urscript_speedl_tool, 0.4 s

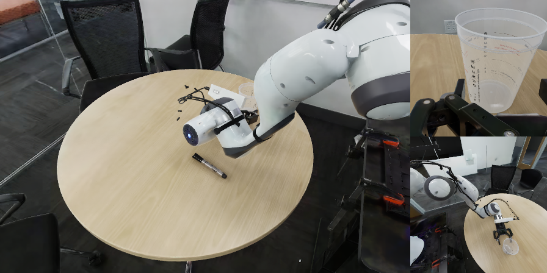R 157 613 772, 60 29 75, 79 -2 -62, 88. Camera 658, -1 71 71, 100 1 0

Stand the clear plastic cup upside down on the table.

speedl(in_tool([0.001, -0.001, 0.035, -0.01, 0.00, 0.00]), a=5)
rq_move(0)
